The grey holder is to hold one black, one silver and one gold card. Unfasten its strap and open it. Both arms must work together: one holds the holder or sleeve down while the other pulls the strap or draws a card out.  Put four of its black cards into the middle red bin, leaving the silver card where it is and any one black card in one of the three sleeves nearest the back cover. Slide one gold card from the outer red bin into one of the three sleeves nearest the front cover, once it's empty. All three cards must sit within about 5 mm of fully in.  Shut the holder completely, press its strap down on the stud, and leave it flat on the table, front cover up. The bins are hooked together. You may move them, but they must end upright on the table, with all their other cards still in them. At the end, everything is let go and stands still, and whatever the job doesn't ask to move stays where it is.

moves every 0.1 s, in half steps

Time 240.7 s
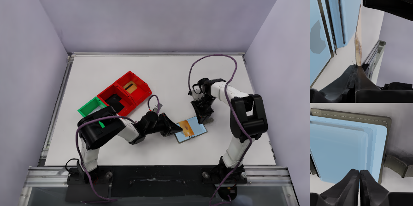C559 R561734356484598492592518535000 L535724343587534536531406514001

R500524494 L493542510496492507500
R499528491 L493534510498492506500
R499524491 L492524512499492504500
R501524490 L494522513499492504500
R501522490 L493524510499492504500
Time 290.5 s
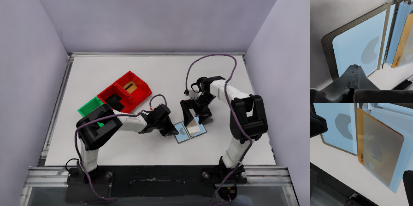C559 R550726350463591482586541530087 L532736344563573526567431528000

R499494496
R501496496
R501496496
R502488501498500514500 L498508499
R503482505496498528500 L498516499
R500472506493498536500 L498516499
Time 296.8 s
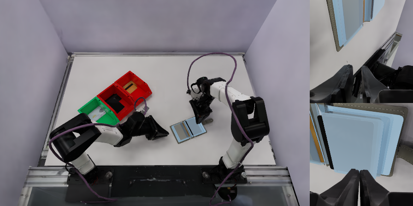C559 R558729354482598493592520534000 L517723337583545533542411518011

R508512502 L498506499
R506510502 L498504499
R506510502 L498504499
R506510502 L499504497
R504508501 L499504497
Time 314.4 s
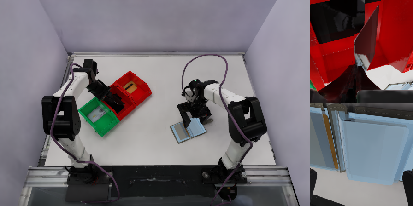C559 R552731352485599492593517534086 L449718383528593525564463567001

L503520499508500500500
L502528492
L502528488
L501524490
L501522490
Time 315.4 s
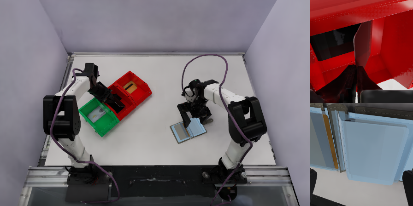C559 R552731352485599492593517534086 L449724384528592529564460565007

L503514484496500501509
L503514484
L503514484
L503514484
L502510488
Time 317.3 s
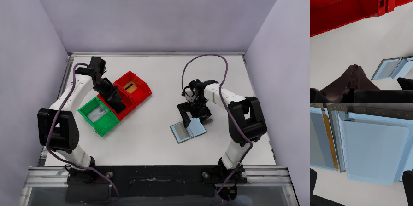C559 R552731352485599492593517534086 L462705373532591527568458560000

L580494445503506490500
L559488472507504492505
L558486474507502490500
L563486473509502490500
L575492461508506488500
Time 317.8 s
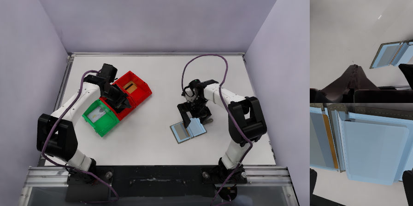C559 R552731352485599492593517534086 L475705364537589526569455556000

L560490468507506492500
L560488475509504490500
L562488477509502490500
L574492464509504490500
L559490472509504492500
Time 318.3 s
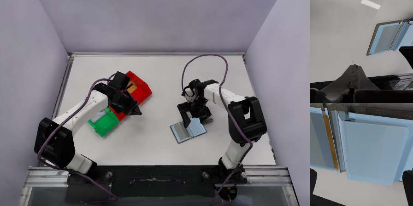C559 R552731352485599492593517534086 L488706355543587525571450550000

L560488477509502492500
L559490479509500490500
L573492466509504490500
L559490472509504492500
L560488477509502490500
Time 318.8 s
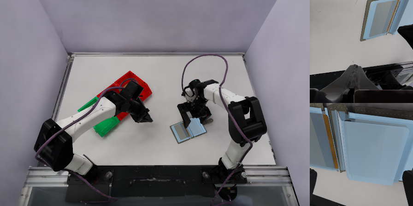C559 R552731352485599492593517534086 L500706347548585524572447545000

L563490480510500488500
L574494471512502489500
L562492477509504490500
L563502486509504490500
L566514495509502490500
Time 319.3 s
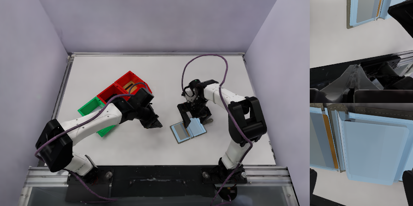C559 R552731352485599492593517534086 L510706341553581525571442539000

L568524496509504492500
L575544494507506492500
L575552507508508488500
L573562523510506487500
L573566529510508487500
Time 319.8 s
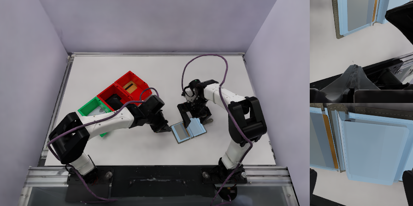C559 R552731352485599492593517534086 L522717339556579524571439535000

L556540524510506487500
L554536523510508487500
L550532520512508487500
L547530517510508488500
L535534509509508492500
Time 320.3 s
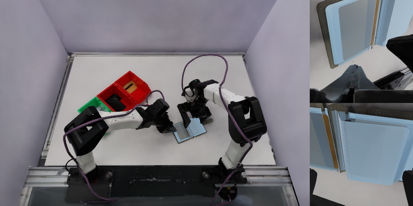C559 R552731352485599492593517534086 L528726343559577525569436532000

L525528506507508492500
L518528503507508492500
L515534500506508495500
L511530499506506495500
L511522499506506495500
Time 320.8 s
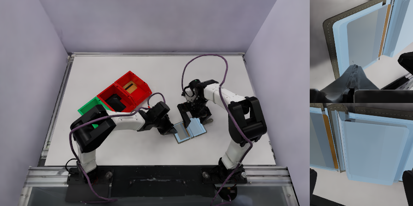C559 R552731352485599492593517534086 L529732343561575525569434531000

L511518499506506495500
L511514499506506495500
L509518499505506497500
L507520498503506499500
L507520498503506499500
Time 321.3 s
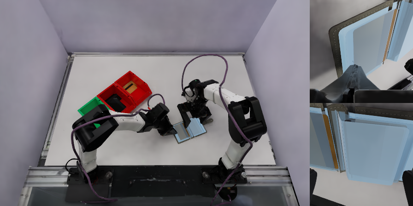C559 R552731352485599492593517534086 L530735343561575526568433531000

L507516498503506499500
L507510498503506497500
L507508498503506499500
L505508497503506499500
L505508497503506499500
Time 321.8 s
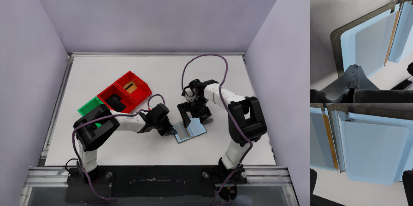C559 R552731352485599492593517534086 L530735344562574526568433530000

L505508497503506499500
L503508497
L501508496
L499508497
L497508497
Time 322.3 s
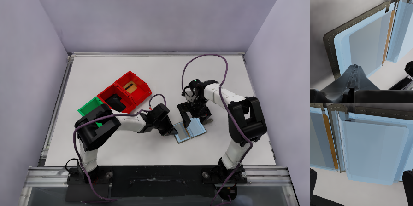C559 R552731352485599492593517534086 L531735344564572525567431527000

L495506496
L495508496
L495508496
R498504499 L495506496
R494508498 L495506496
R496514499 L495506496
R497518497 L495506496
R498522493 L495506496
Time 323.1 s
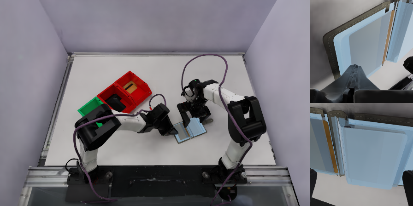C559 R552732353484599494592517534086 L531735344564572525567431527000

R499524489 L495506496
R500522485 L495506496
R502518482 L495506496
R502514482 L497506497
R502512482 L497506497
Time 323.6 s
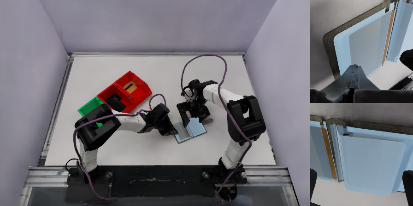C559 R551733354484599495592517534086 L531735344564572525567431527000

R502512482 L497506497
R502512480494500498500 L497506497
R503510482 L497506497
R502506488 L497504497
R500504492 L497504497
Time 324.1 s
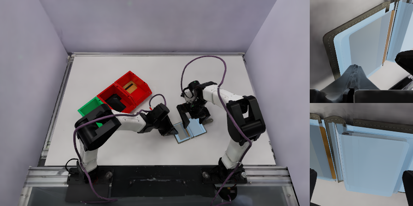C559 R552734353484599494592517535086 L531735344564572525567431527000

R500504492 L497504497
R500504492 L497504497
R500502494 L497504497
R502502492 L497504497
R500502494 L497504497
R502502494 L499504497
R500502494
R500502494
R500502494
R500502494
R497500491
R491498489
R487496488
R483494486
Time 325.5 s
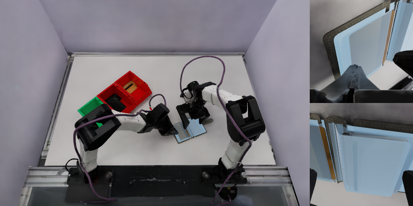C559 R551734353486599494592515536086 L531735344564572525567431527000

R485486487491502514500
R487476490487502527500
R488466490484502539500
R486458491479500546500
R486452491478498550500
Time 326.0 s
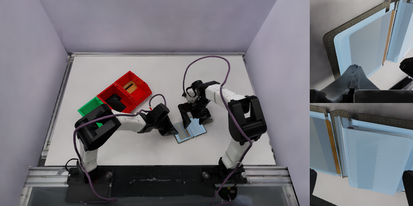C559 R551733352477597491591525533086 L531735344564572525567431527000

R486450491481496548500
R485444502483496549500
R483438501485496550500
R479436500486496546500
R475434499488496545500
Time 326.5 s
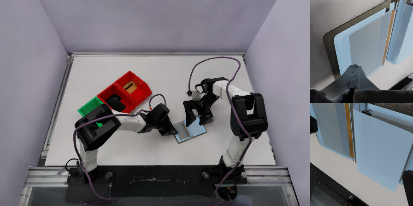C559 R552728351455587480582549528086 L531735343564572525567431527000

R470436497492496533500
R466438496494498525500
R458442493498498518500
R452442491499498516500
R445442489500498515500
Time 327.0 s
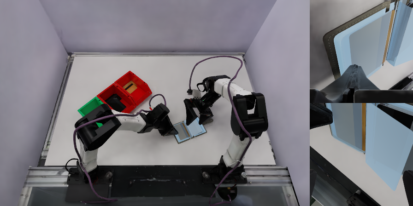C559 R550724350451584477580554528086 L531735343564572525567431527000

R439442487500500515500
R435448486500502515500
R443454489499502516500
R445462489497502516500
R446470492497502518500
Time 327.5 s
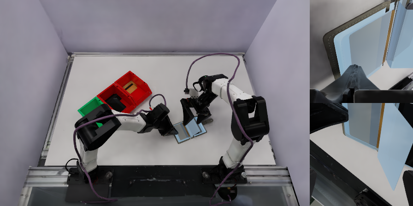C559 R546720349453586479581551530086 L531735343564572525567431527000

R446476492497502516500
R445478489497502516500
R445482489497500516500
R452486493497500516500
R460490494495500515500
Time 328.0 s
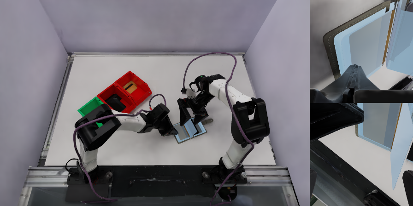C559 R542718347452585479580552529086 L531735343564572525567431527000

R469494499496500513500
R475496501498500512500
R482500503500500508500
R489494507500502506500
R491490510502502507500
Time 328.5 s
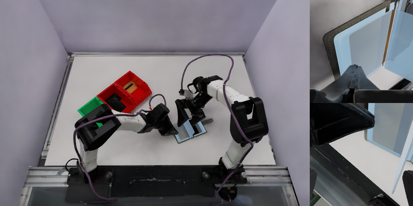C559 R539719346449583477578556528086 L531735343564572525567431527000

R493488508
R496490507
R500492508
R500494508
R501494509
